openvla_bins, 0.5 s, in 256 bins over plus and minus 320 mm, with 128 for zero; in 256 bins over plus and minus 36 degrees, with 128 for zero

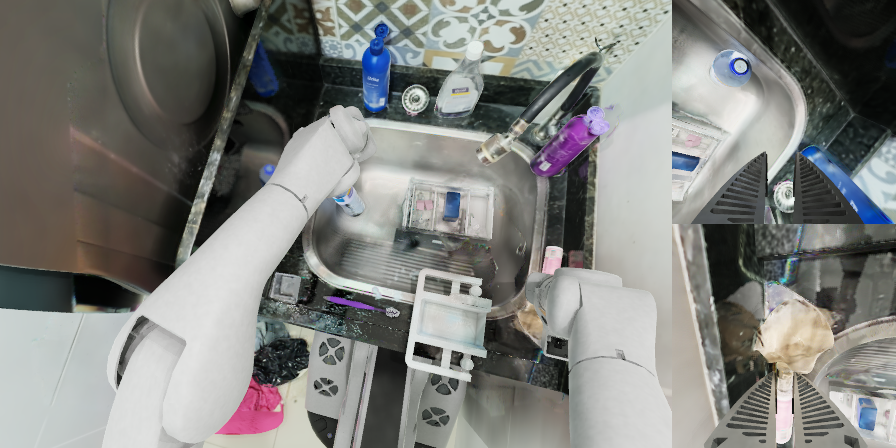R 445 141 722, 43 12 90, -89 -11 44, 21. L 62 -208 802, 22 -27 94, -48 -87 -14, 35. Camera 1027, -11 -26 -96

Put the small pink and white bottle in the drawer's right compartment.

113 100 115 141 104 132 0 128 128 128 128 128 128 76
